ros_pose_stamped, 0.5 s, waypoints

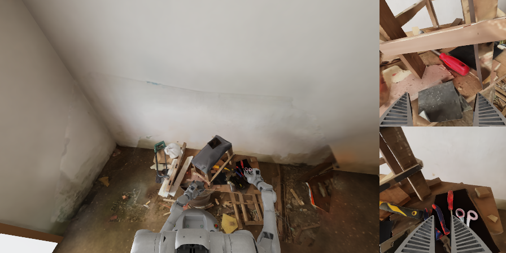R 573 -484 148, 74 8 -66, 6 -100 -5, 27. L 494 -47 35, 65 -45 -61, -60 -80 -5, 115. Camera -67 -17 1460, 68 4 -73, 1 -100 -4
right_pose: {position: {x: 0.5733, y: -0.4836, z: 0.1484}, orientation: {x: -0.912, y: -0.018, z: -0.408, w: 0.036}}
right_gripper: {position: 0.0275}
left_pose: {position: {x: 0.4940, y: -0.0474, z: 0.0355}, orientation: {x: 0.847, y: -0.298, z: 0.425, w: 0.117}}
left_gripper: {position: 0.1145}

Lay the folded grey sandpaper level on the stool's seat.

right_pose: {position: {x: 0.5537, y: -0.4812, z: 0.1557}, orientation: {x: -0.913, y: -0.017, z: -0.405, w: 0.037}}
right_gripper: {position: 0.0287}
left_pose: {position: {x: 0.4904, y: -0.0502, z: 0.0345}, orientation: {x: 0.839, y: -0.306, z: 0.431, w: 0.124}}
left_gripper: {position: 0.1159}
